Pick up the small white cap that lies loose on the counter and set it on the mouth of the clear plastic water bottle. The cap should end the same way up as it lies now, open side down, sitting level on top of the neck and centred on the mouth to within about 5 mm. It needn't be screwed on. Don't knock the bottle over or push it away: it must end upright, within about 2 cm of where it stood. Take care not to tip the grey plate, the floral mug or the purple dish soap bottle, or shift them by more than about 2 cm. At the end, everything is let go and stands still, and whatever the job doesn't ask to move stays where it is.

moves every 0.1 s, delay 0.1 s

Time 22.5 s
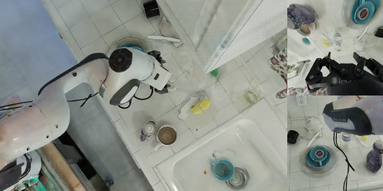C580 R525805325543590510483497598085e405713253

R486497491
R492503493
R495504496
R497503498
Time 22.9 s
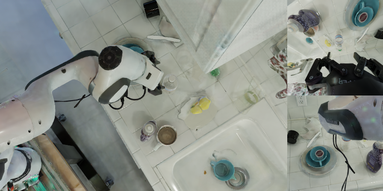C580 R520800323544589507483501599087e396710255

R497500500
R498499502
R499498502
R500498502
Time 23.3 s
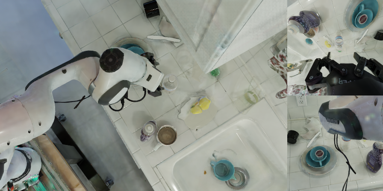C580 R519801322543590508482500598087e396710255

hold
hold
hold
hold
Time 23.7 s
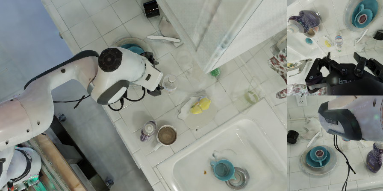C580 R519800322543590508482500598087e395710255

hold
hold
hold
hold
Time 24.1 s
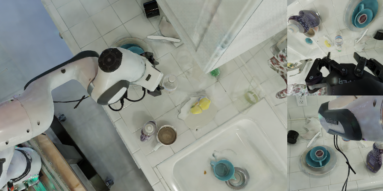C580 R519800322543590508482500598087e395710255

hold
hold
hold
hold
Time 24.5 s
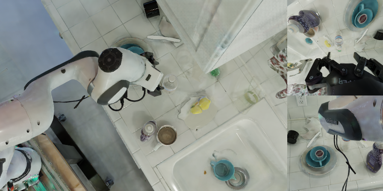C580 R519800322543590508482500598087e395710255

hold
hold
hold
hold
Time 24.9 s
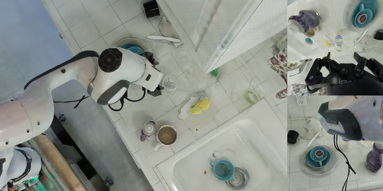C580 R519800322543590508482500598087e395710255

done
